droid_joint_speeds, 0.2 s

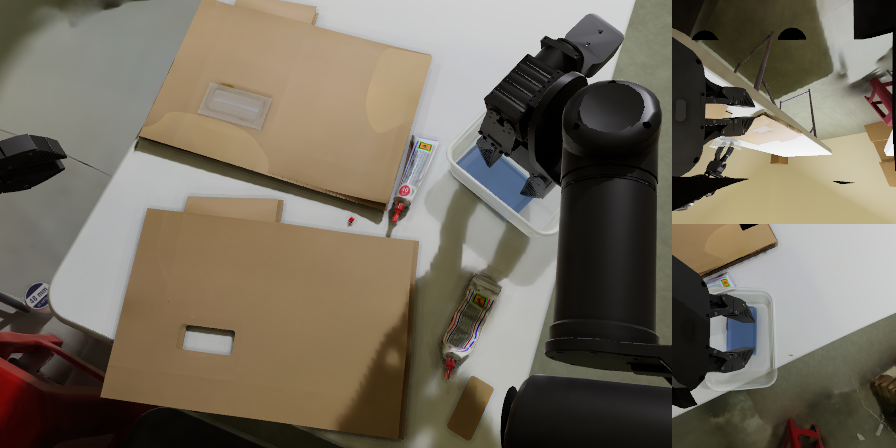R joints -65 -8 31 -34 -99 53 -73, 620 -166 22, 17 -10 -98, -39 -92 3, 53. L joints 54 51 39 -114 141 30 14, 384 388 71, 72 -44 -53, 45 -28 85, 19. Camera 209 -76 767, 31 13 -94, 39 -92 0

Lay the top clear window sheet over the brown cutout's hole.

[0.01, -0.06, -0.01, -0.02, -0.01, 0.04, 0.01, 0.51, 0.00, 0.00, 0.00, 0.00, 0.00, 0.00, 0.00, 0.81]
